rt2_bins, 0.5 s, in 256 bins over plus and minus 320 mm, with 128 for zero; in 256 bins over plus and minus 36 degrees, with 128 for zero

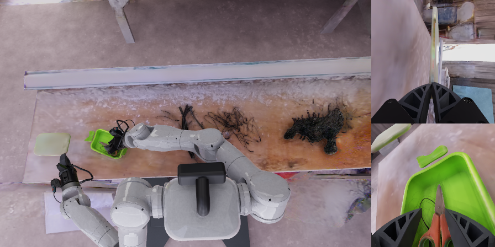R 277 421 33, 2 79 -61, 77 -40 -49, 33. L 225 609 96, 88 41 -25, 22 10 97, 8. Camera -10 32 1239, 31 0 -95, -4 -100 -2

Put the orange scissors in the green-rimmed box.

0 128 126 137 128 129 127 164 128 128 128 128 128 128 255
